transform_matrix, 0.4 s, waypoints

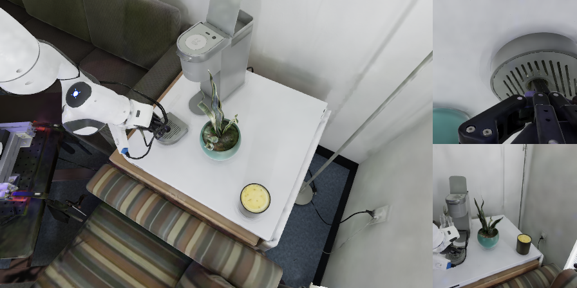R 563 98 33, 46 19 -87, -38 92 0, 0. Camera 712 -356 778, 4 45 -89, 100 -8 0
matrix: -0.803 -0.384 0.456 0.563 -0.332 0.923 0.192 0.098 -0.495 0.003 -0.869 0.033; gripper: 0.000

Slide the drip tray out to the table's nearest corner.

matrix: -0.843 -0.351 0.408 0.535 -0.314 0.936 0.157 0.074 -0.437 0.004 -0.900 0.033
